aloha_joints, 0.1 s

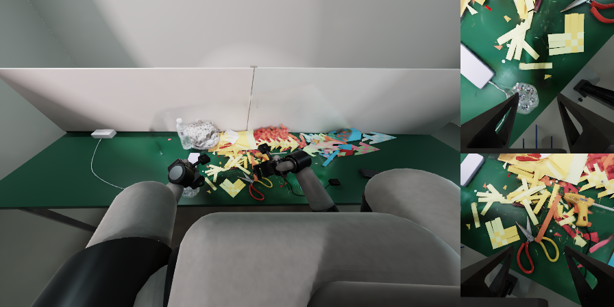R joints 12 25 -14 -141 20 82 4, 453 -101 135, 50 25 -83, 43 -90 -1, 90. L joints 24 36 -1 -147 -57 64 -91, 405 214 112, 22 -26 -94, -76 -65 0, 68. Torso joints 670. Base. Camera 62 60 658, 69 0 -72, 0 -100 0
[0.411, 0.634, -0.019, -2.562, -0.987, 1.117, -1.586, 0.75, 0.217, 0.441, -0.253, -2.461, 0.347, 1.432, 0.062, 0.99, 0.670, 0.000, 0.000, 0.000]

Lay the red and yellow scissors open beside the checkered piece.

[0.411, 0.634, -0.019, -2.562, -0.987, 1.117, -1.586, 0.75, 0.217, 0.442, -0.252, -2.461, 0.356, 1.429, 0.062, 1.00, 0.670, 0.000, 0.000, 0.001]
